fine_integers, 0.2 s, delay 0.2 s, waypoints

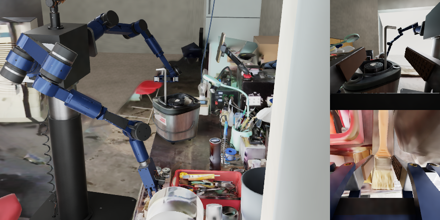R 535 -402 51, 33 2 -94, 7 -100 0, 38. L 367 400 294, 20 -95 26, -98 -21 0, 74. Camera 857 -1698 969, -21 90 -37, 97 23 0
53545,-40156,5051,-30848,-1136,-5320,3776,36720,40025,29405,11411,-9312,14918,7445

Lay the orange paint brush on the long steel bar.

53545,-40156,5051,-30852,-1166,-5301,4674,36759,40027,29406,11423,-9265,14891,7540
